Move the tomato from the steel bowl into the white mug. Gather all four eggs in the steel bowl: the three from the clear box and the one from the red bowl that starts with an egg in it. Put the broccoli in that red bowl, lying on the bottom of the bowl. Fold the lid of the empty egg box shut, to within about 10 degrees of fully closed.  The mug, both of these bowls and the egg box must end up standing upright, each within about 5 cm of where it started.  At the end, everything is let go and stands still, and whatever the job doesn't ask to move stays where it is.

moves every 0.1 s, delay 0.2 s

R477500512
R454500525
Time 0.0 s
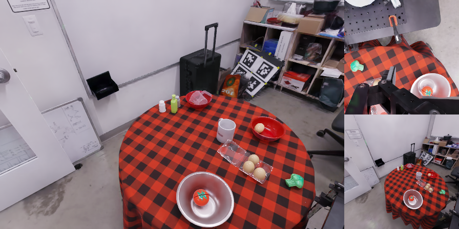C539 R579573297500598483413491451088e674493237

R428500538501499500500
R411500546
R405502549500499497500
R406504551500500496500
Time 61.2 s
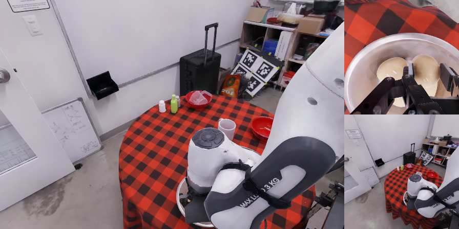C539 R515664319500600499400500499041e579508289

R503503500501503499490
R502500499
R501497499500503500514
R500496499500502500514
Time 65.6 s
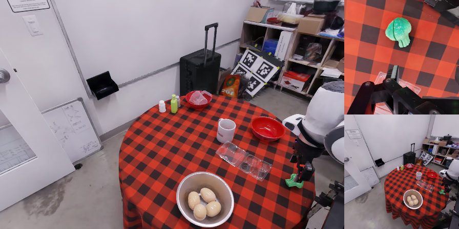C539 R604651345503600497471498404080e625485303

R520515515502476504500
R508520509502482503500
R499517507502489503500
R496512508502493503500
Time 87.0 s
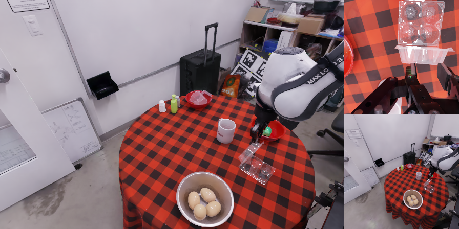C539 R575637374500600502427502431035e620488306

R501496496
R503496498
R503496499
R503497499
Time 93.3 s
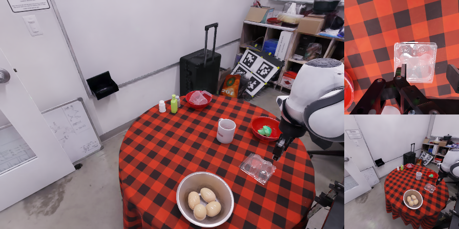C539 R590639356501600499426500433060e626483297

hold
hold
hold
hold
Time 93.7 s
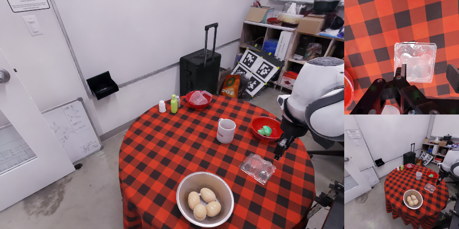C539 R590638355500600500427500432060e627482296

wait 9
R499500502
hold
hold
hold
hold
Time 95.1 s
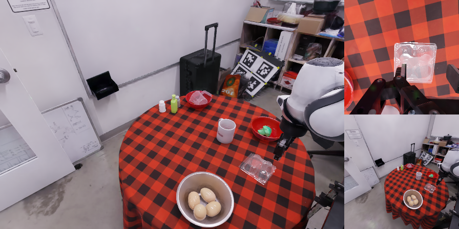C539 R590639356501600499427500432060e627482296

hold
hold
hold
hold
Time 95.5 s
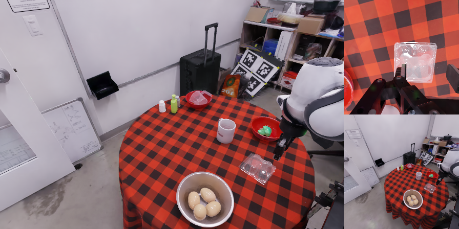C539 R590639356500600499427500432060e626482296

hold
hold
hold
hold
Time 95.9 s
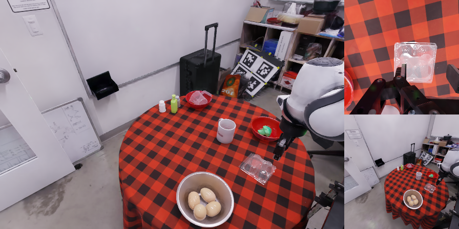C539 R590639356500600499427500432060e626482296

hold
hold
hold
hold
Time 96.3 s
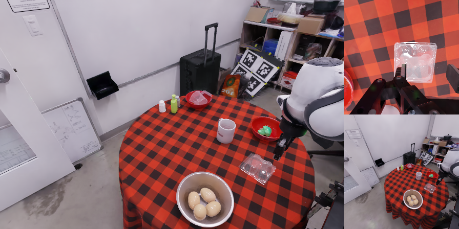C539 R590639356500600499427500432060e626482296

done
